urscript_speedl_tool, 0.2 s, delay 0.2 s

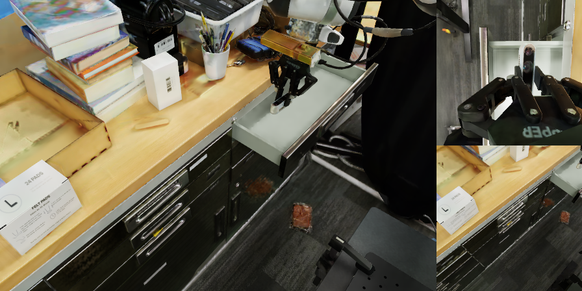R 172 579 713, -20 95 -24, -74 2 67, 21. Camera 935, 0 73 69, 100 0 0

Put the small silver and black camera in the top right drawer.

speedl(in_tool([-0.078, 0.001, 0.160, 0.00, 0.00, 0.00]), a=5)
rq_move(255)
